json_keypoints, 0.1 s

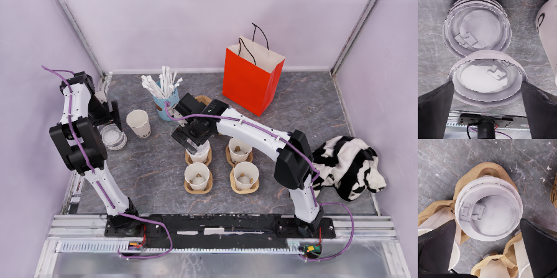R 272 76 145, 26 35 -90, 81 -59 1, 81. L 340 422 111, 6 -4 -100, 33 -94 6, 80. Camera -172 4 953, 49 3 -87, 1 -100 -3
{"right": {"points": [241.3, 34.2, 253.2, 231.7, 105.8, 144.9, 313.3, 46.1, 145.4]}, "left": {"points": [332.7, 426.9, 230.4, 357.0, 375.0, 113.7, 323.9, 469.0, 107.7]}}

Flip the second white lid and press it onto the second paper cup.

{"right": {"points": [245.1, 36.8, 289.1, 237.3, 111.3, 182.8, 318.3, 52.0, 182.7]}, "left": {"points": [300.7, 412.4, 264.7, 343.4, 343.9, 162.1, 312.0, 438.3, 137.2]}}
